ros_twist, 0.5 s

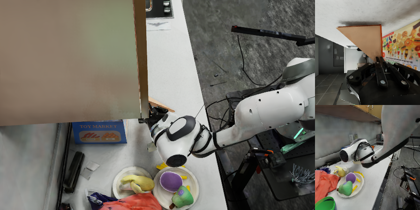R 661 -120 114, 9 -95 -29, 99 10 -2, 8. Camera 793 631 1064, -14 -61 -78, -98 21 1

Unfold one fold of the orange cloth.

twist: {linear: {x: -0.007, y: -0.082, z: 0.002}, angular: {x: 0.73, y: -0.07, z: 0.00}}
gripper: {position: 0.000}
